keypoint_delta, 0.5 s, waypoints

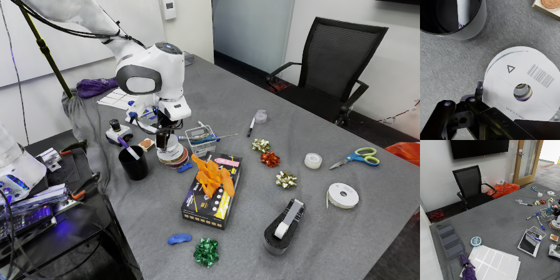R -182 527 584, -20 98 2, 19 1 98, 82. Camera 616, -4 66 75, 100 5 0

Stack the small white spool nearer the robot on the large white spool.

R502500502513503542498500464
